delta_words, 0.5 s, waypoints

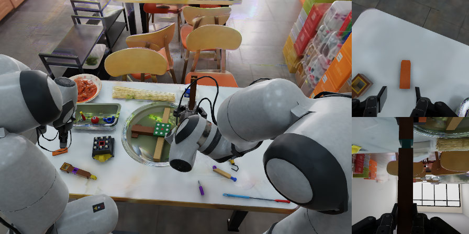R 68 722 658, 15 26 95, -99 0 16, 25. L -510 875 567, -35 93 -12, -31 0 95, 49. Camera 952, 0 78 63, 100 0 0

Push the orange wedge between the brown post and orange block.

R right 0 ccw 1 close 25 L left 2 down 3 away 4 tipleft 1 open 1
